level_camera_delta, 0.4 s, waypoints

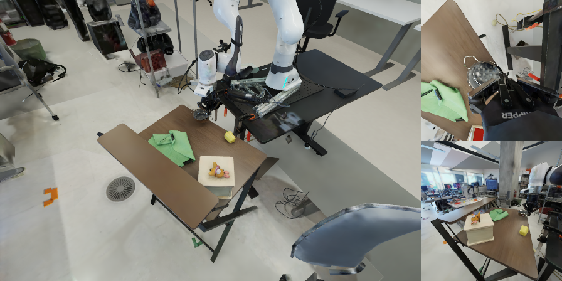R -8 831 924, 3 100 0, 96 -3 29, 8. Camera 895, 0 76 65, 100 0 0

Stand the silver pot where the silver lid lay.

R500531496500500502492
